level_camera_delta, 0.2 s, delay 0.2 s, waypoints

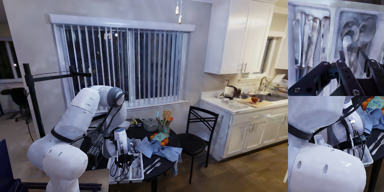R -143 862 885, 8 100 0, -98 8 -19, 30. Camera 926, 0 29 96, 100 0 0

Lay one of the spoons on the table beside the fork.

R501520509501498500499
